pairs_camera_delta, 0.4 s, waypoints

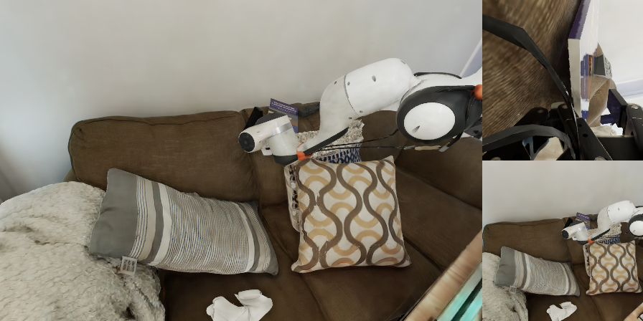R 191 -160 999, 51 -29 81, 40 -75 -53, 41. Camera 947, 5 -82 -57

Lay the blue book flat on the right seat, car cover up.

position x=-3 y=-5 z=+6 rotation rx=+0.1 ry=-1.3 rz=-1.6 grip=+1
